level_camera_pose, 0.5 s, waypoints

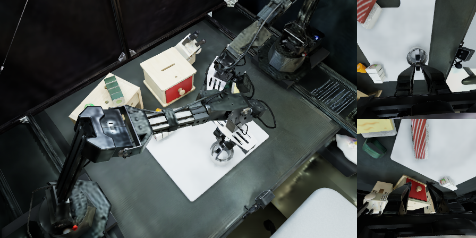R 91 746 557, -29 95 8, -28 -1 -96, 41. L 142 740 345, 1 100 -1, 64 -1 -77, 12. Camera 833, 0 86 51, 100 0 0
R523686389471595508472499404041 L536685336501600499564499423012

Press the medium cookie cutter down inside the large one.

R523686389471595508472499404042 L535685337500600499564500423030
